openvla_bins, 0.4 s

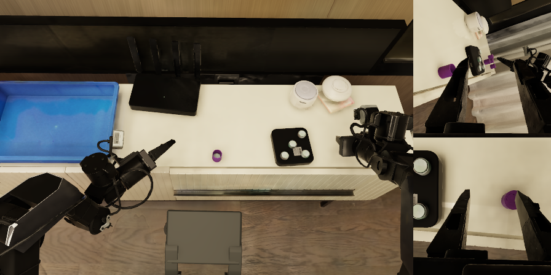R 383 2 858, -5 -25 97, 100 -5 4, 42. L -95 18 781, 74 -57 35, 30 -19 -94, 41. Camera 854, 2 -44 -90

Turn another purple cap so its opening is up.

143 130 133 129 129 132 105 128 128 128 128 128 128 106
